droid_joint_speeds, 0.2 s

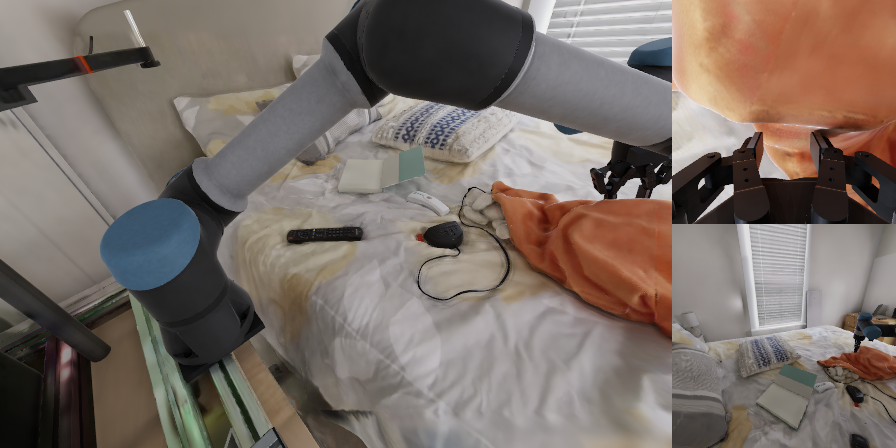R joints -212 -30 51 -125 -95 109, 814 -376 112, 16 -20 -97, -60 76 -26, 43. Camera 35 -384 502, 45 65 -61, 77 -63 -12

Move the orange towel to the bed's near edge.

[-0.02, -0.02, 0.02, -0.01, 0.00, -0.02, 0.50]
